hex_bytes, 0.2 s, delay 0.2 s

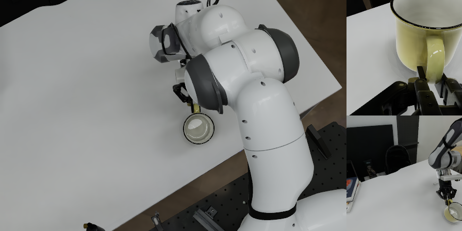R 71 1399 409, 8 73 -68, -99 0 -12, 18. Camera 1453, 0 96 26, 100 0 0

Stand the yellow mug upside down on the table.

84F7087587D16AB9F0FF7
